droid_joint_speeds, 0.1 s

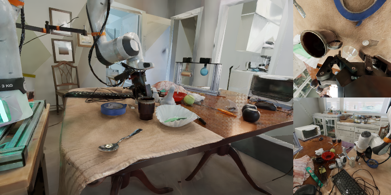R joints 12 22 -14 -137 -41 164 33, 521 -31 27, 15 -27 -95, -8 96 -28, 71. Camera 197 -658 236, 46 86 -23, 89 -46 6

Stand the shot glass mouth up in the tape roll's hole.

[-0.01, 0.00, 0.01, -0.01, 0.01, 0.01, -0.03, 0.24]
